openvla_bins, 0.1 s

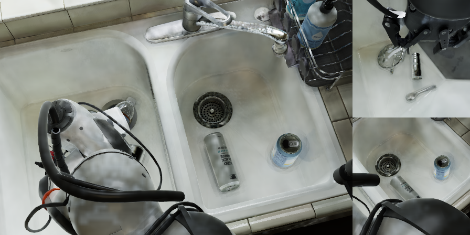R -158 98 1100, 15 29 95, 94 25 -22, 78. Camera 1001, 0 -35 -94

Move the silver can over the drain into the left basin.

128 128 128 128 128 128 226
